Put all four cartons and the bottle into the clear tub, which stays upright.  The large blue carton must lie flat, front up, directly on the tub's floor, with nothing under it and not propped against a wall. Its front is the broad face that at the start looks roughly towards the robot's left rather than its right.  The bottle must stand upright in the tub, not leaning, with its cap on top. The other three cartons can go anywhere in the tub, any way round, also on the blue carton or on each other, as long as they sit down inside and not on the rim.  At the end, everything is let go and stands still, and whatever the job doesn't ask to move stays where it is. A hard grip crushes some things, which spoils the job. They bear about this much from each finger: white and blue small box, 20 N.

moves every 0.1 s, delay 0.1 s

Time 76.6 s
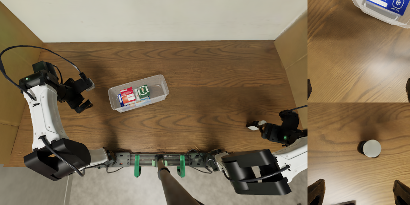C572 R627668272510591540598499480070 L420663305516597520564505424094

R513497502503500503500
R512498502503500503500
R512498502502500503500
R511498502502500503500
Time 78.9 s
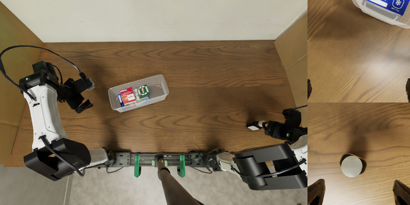C572 R636676278510589544598499481070 L420663305516597520564505424094

R493536509497502504500
R493532506496502504500
R493523502496502503500
R493516500497502503500
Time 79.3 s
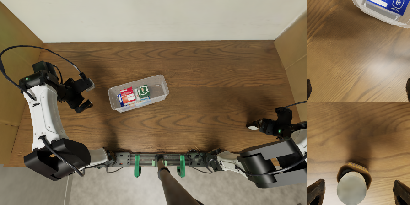C572 R636684282508589544598500481070 L420663305516597520564505424094

R493512498497502502494
R494511498497501502494
R493511498497501501489
R493511498497500501489
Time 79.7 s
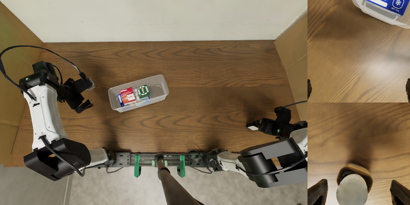C572 R636685282508589544598501480062 L420663305516597520564505424094

R494509497497500501489
R498504498498501500489
R499502499499500500489
R500500500500500500489
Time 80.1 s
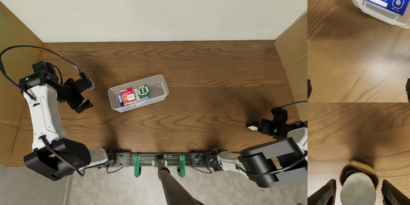C572 R634687281507591542598502480045 L420663305516597520564505424094

R500500500500500500489
R500500500500500500489
R500499500500500500489
R500500500500500500489
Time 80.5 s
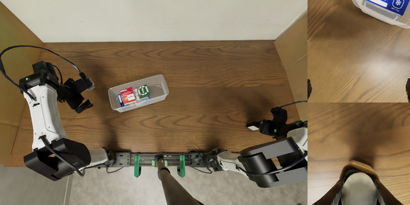C572 R634688281507591541598502480030 L420663305516597520564505424094

R500500500500500500494
R500500500500500500494
R494477503500499500494
R488456505500499500504
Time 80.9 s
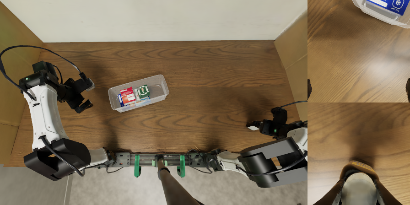C572 R634687281506591541598502480029 L420663305516597520564505424094

R480447512502499498500
R481444519505499492500
R475454521505499492500
R470466519504499495500
